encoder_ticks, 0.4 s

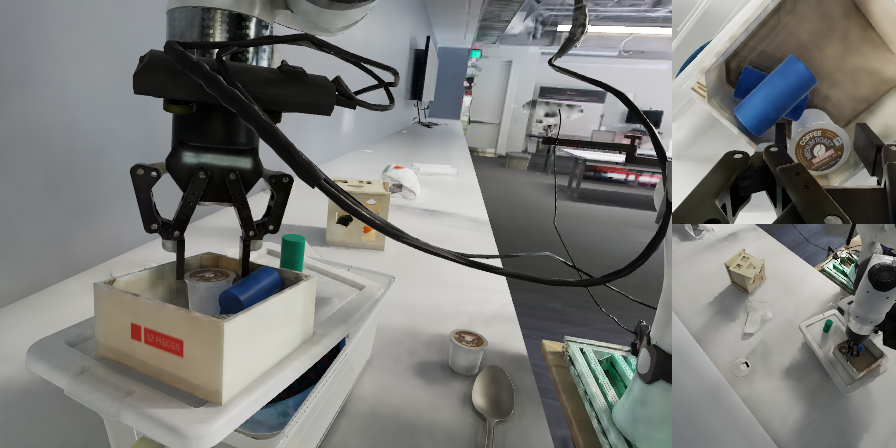R joints 8 12 18 -104 1 118 81, 556 282 177, -2 11 -99, 81 58 4, 54. Camera 354 611 341, 24 -93 -29, -96 -27 7
2137,2184,2258,862,2061,3390,2967,54

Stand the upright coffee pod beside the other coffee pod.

2139,2195,2258,876,2058,3382,2971,54
